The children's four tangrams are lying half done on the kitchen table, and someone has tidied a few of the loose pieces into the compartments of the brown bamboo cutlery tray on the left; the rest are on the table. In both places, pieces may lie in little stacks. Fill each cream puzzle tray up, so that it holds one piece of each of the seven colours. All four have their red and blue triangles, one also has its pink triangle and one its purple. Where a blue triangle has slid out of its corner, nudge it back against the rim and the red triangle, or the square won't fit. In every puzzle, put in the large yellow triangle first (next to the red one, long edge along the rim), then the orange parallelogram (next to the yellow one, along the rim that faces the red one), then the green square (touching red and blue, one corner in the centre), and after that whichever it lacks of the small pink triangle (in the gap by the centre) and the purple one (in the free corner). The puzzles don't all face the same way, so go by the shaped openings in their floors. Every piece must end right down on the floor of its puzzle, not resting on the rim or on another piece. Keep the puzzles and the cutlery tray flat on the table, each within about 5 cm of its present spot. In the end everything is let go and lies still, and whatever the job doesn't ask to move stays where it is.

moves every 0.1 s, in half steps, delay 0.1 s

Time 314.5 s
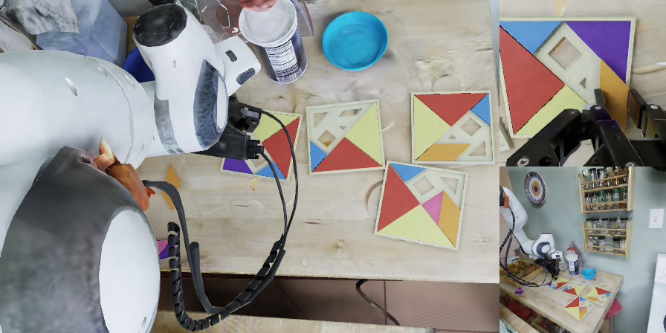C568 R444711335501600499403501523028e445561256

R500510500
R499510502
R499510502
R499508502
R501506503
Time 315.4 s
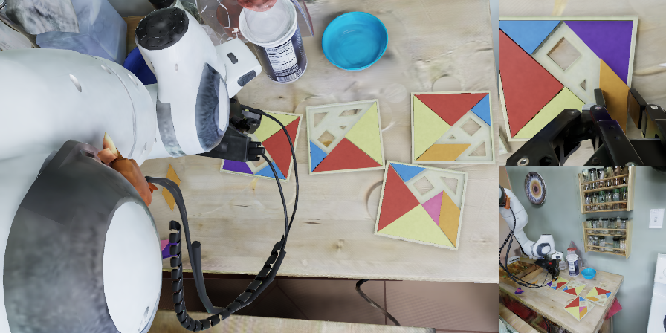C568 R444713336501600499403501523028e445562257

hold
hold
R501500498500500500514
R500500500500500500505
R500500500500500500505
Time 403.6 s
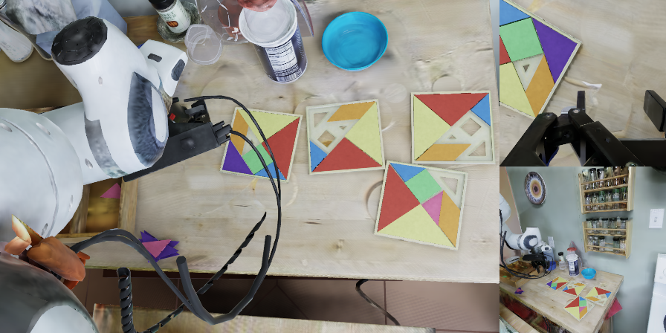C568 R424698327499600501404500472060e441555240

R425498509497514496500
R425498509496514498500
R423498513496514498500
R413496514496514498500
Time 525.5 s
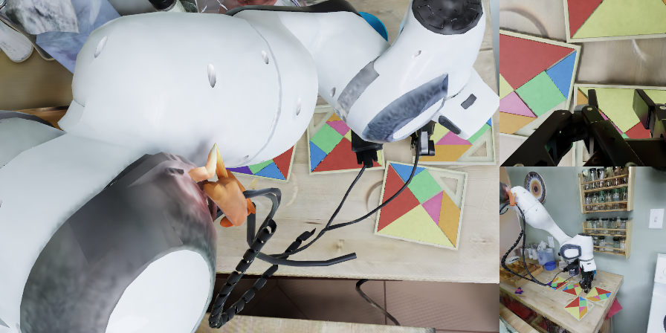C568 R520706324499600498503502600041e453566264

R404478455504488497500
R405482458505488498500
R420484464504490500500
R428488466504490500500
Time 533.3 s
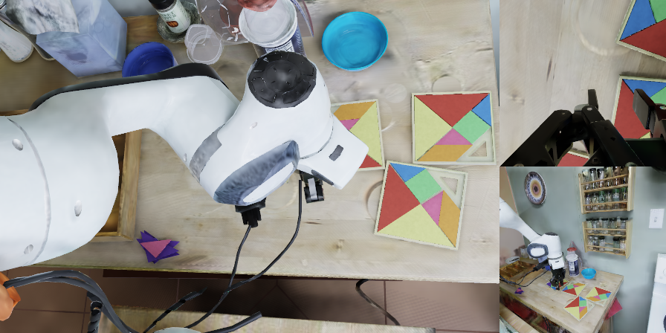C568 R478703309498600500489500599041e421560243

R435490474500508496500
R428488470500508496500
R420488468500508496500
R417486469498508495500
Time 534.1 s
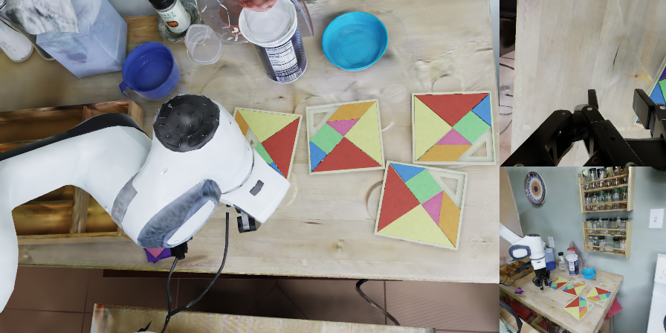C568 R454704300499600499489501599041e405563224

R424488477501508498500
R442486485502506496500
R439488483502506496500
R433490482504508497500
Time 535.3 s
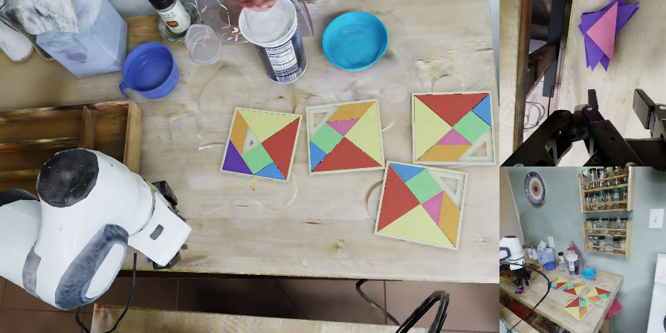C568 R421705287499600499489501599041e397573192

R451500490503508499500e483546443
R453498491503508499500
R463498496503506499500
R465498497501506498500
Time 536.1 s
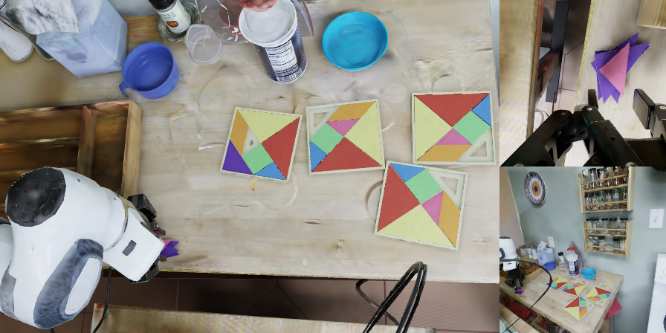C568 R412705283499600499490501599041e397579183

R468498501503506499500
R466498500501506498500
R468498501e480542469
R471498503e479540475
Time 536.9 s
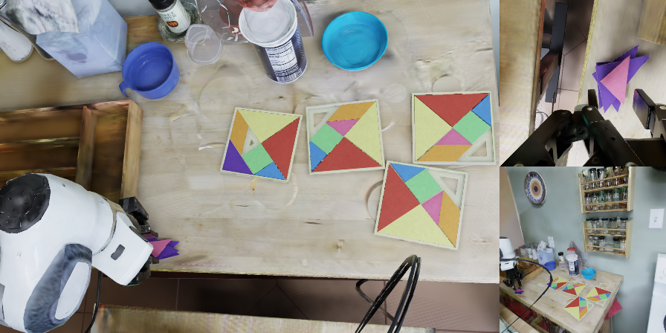C568 R409705282500600500490500599041e396583178

R486500506
R493500505
R498500504
hold
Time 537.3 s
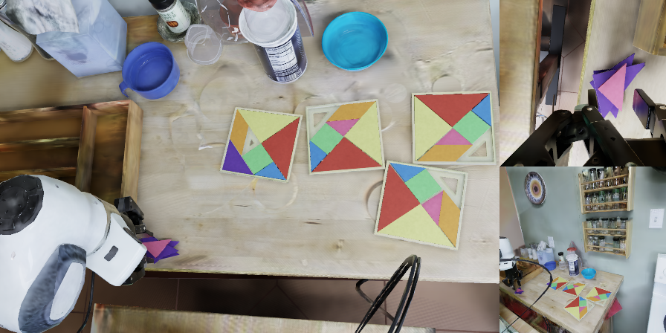C568 R407705283500600501492499600041e395585177

hold
hold
hold
hold
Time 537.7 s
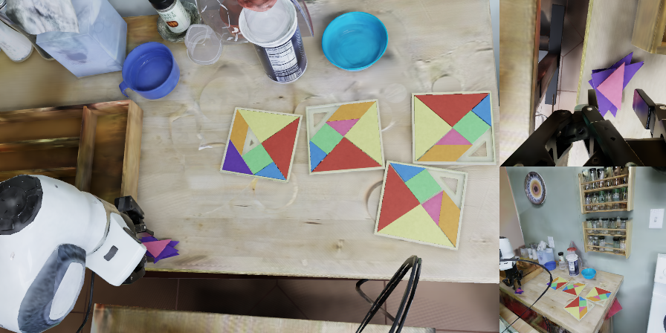C568 R407705283501600501493499600041e394586176

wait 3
R498508499
R499514497
R500522500
R502524501
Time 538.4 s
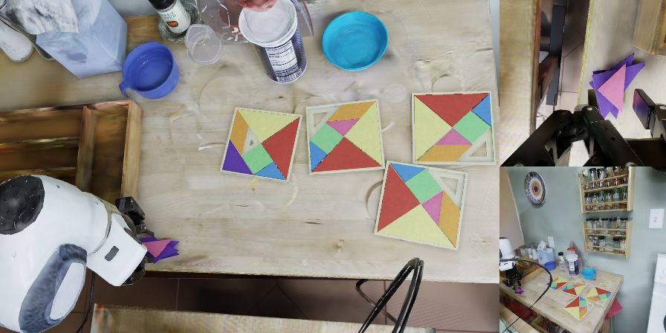C568 R407706283500600500493500600041e394586177

R504522505
R505516507e486500517
R504514509e489500517
R504514509
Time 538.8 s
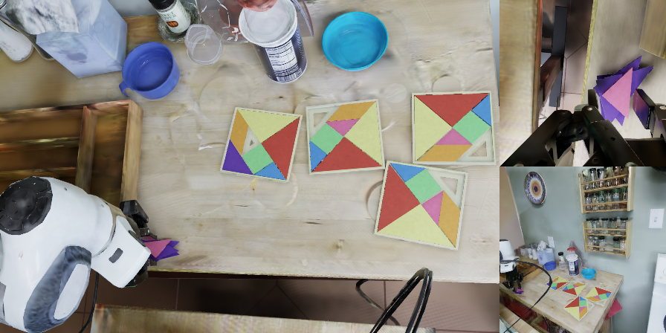C568 R407709282500600499494501600041e392587179

R504512509
R507512508
R507510508
R509506509
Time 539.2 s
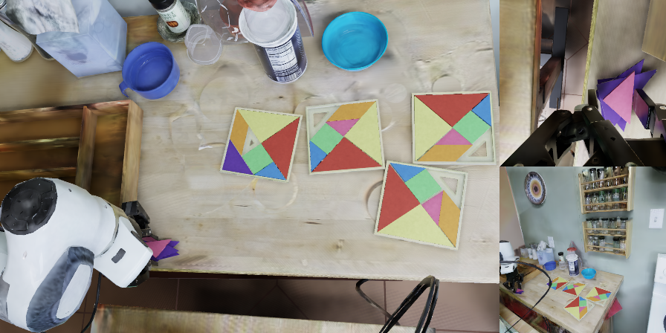C568 R406711282500600499494501600041e390588180

R507502508
R507500508
R507500508
R507500508
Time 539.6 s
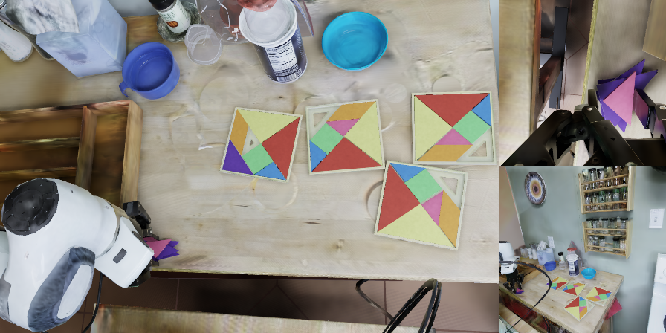C568 R406712282500600499494501600041e390588181

R506500506
R504502502
R503502499
R504502497
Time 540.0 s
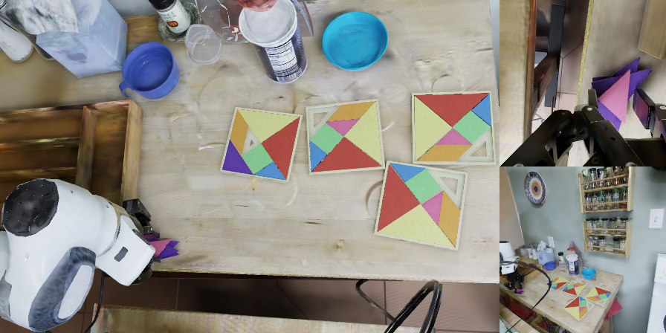C568 R407712283500600501492499600041e390587181

R504500497
R504500497
hold
hold
hold
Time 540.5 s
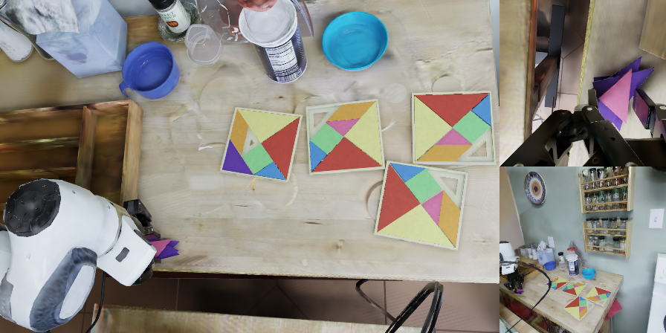C568 R407712283500600500492500600041e390586182

hold
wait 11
R502498501500500500488
R502498501500500500488
R501498503500502500491
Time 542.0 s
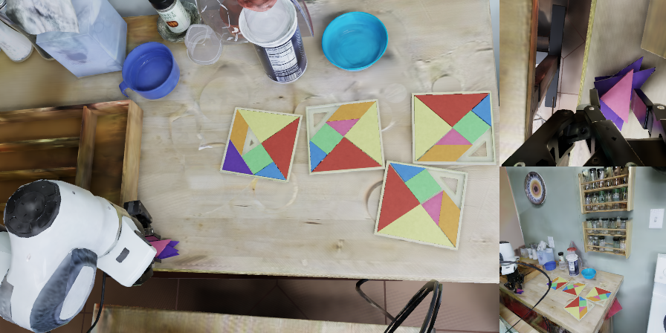C568 R407712283500600500492500600033e390586181

hold
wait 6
R500500500498500499493
R500500500497500501493
R498500499497500501494
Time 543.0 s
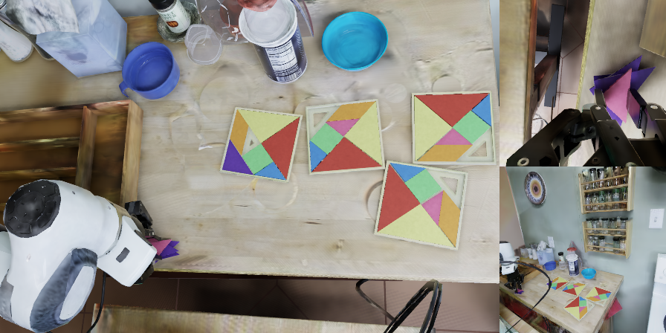C568 R407712283500600501492499600028e390587181

hold
hold
hold
hold
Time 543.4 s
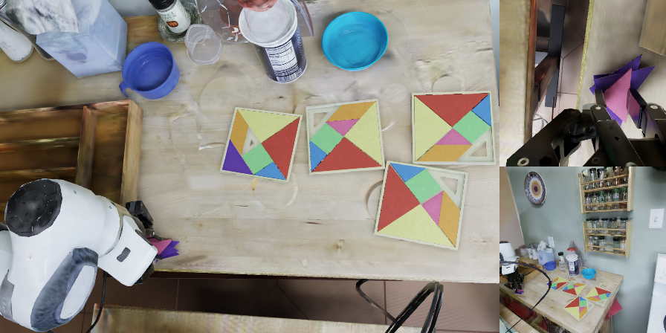C568 R408712283500600500493500600028e390587182

hold
hold
hold
hold
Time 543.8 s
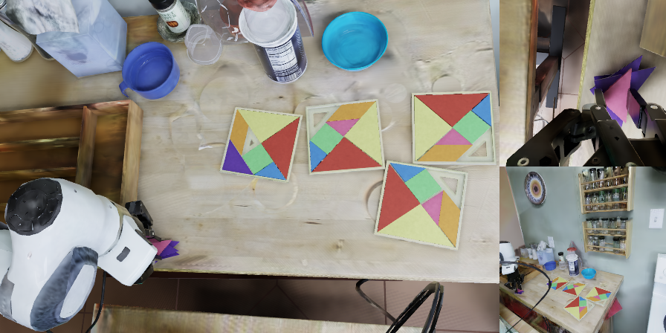C568 R407712283500600500493500600028e390587182

hold
hold
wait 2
R502492501
R502484501
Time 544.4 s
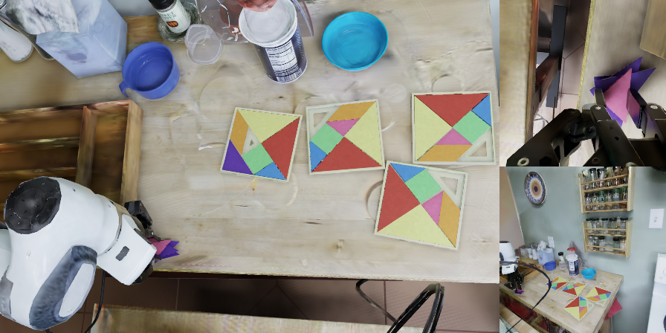C568 R407712283500600499492501600028e390586182

R506476506
R509472509502496501490
R521474525502486501490
R535478537503476499490
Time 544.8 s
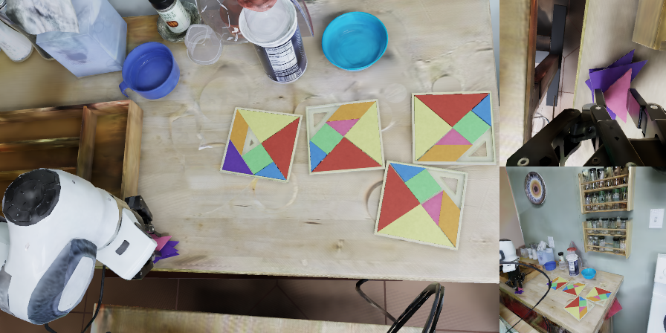C568 R409709285500600499492501600028e390586183

R549484552501466498490
R559490564500458500490
R558492570499452502490
R552494569501450503490
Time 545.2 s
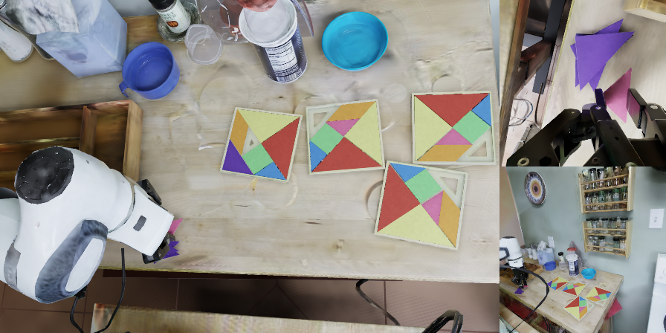C568 R417706292501600500475501597028e387585190

R544498562500448504490e487476600
R538500559501446503490
R538502557499446502490
R536506556500446500490
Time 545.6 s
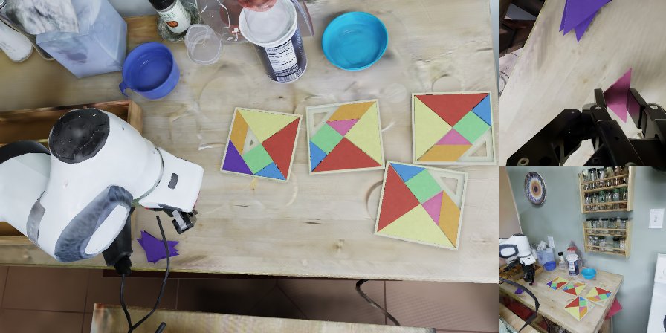C568 R426704301500600499451500587028e383583205

R536510556500446500490
R535512557502446501490
R535514557502446501490
R535514557502444501490
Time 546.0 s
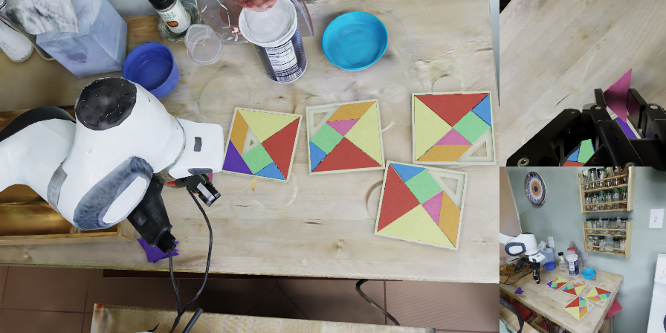C568 R433704309500600499430501572028e383581218

R536516560502444501490
R535516562502444501490
R536518565502446501490
R535518562502452501490
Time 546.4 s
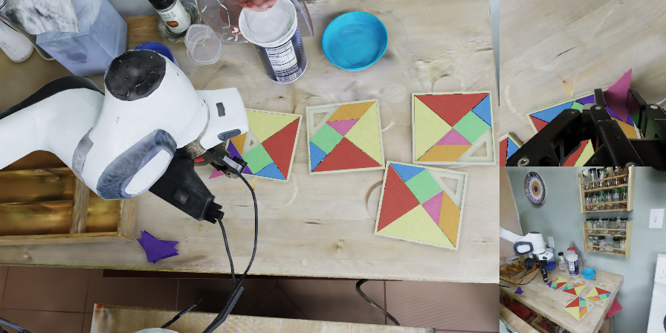C568 R442705317501600499414501550028e386579231

R522516548502464501490
R514516542502470501490
R508516536500474500490
R505518532500478500490
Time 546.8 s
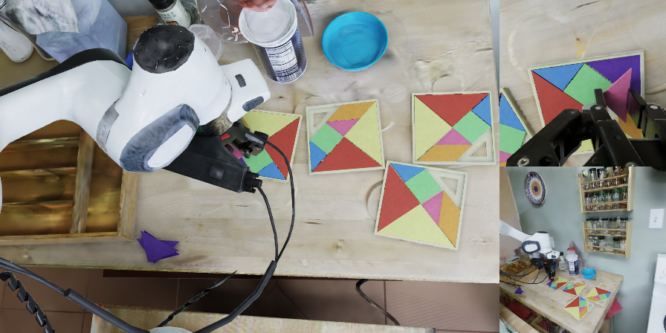C568 R448705325500600500406500535028e390579241

R501518523500482500490e525490529
R499518520500486500490e522490526
R494518515502488501490
R492518514502490501490
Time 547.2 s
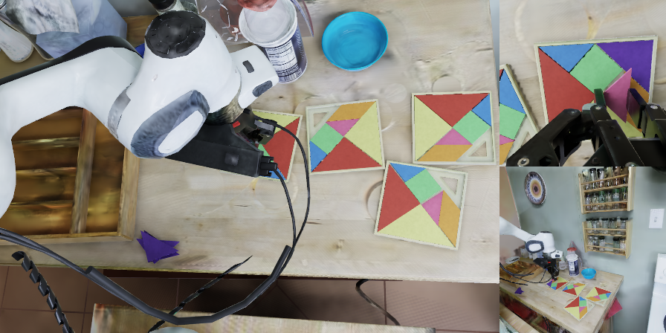C568 R451706328500600499404501528028e392579246

R492520514502490501490
R490518510502492501490
R489522508500494500490
R486524504
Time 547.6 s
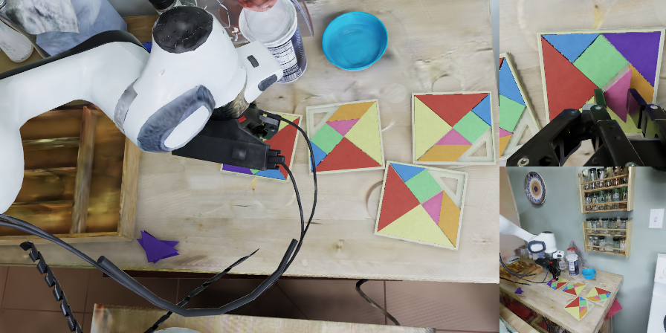C568 R453707330500600499403500525028e393579249

R485524503
R486520501
R484516500
R485516499
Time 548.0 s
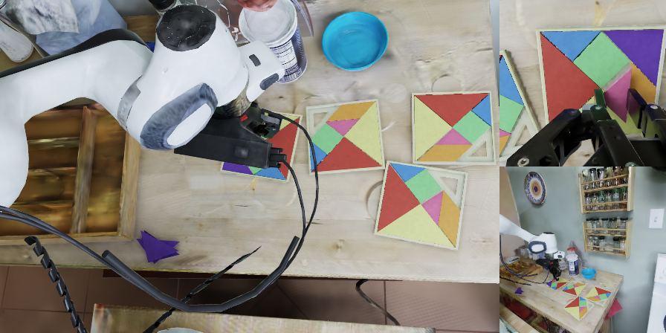C568 R453708331500600499403500525028e394579250

R485516499
R485516499
R486512497
R489508499
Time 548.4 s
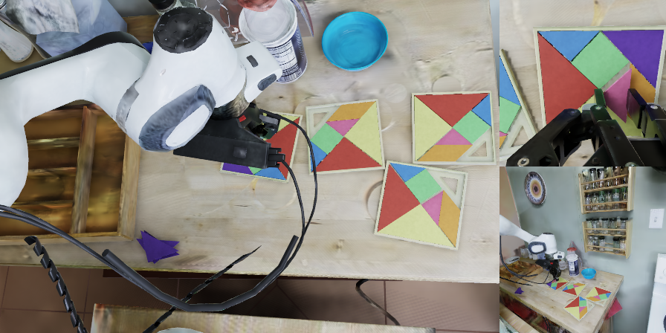C568 R452710331501600499403501523028e394580251

R494504499
hold
hold
hold
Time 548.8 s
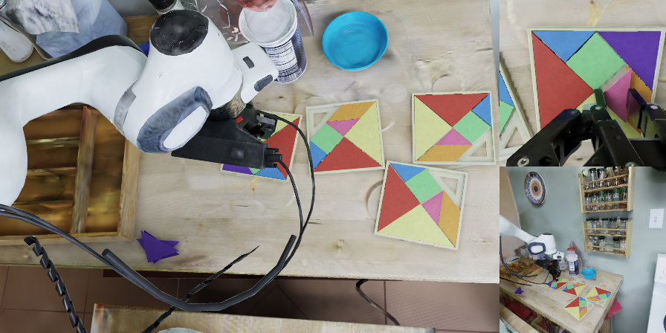C568 R451710331501600499403501523028e394579251

R500500496
R500500496
hold
hold
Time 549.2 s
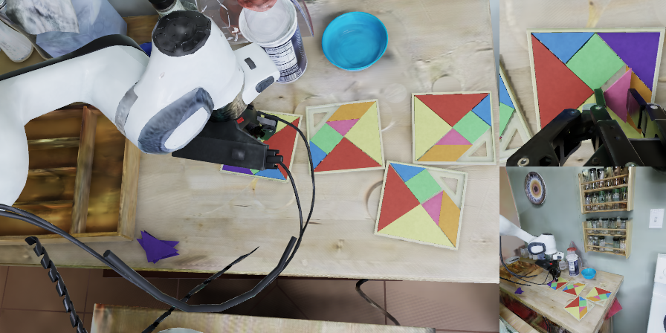C568 R451710331500600499403500523028e394579251

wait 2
R500506500
R500510500
R500514500
R503516499
R504512500
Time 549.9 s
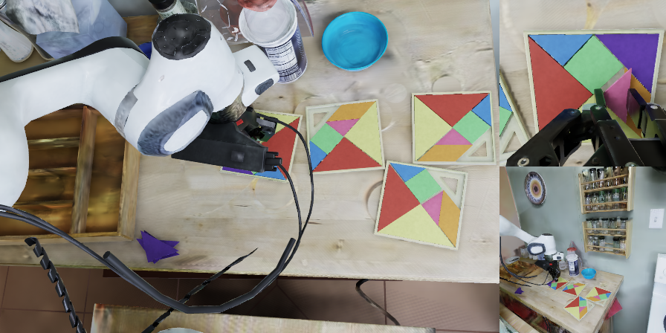C568 R450711331500600500403500524028e394579251

R506508501
R508506502
R508506502
R508506502
R507504504
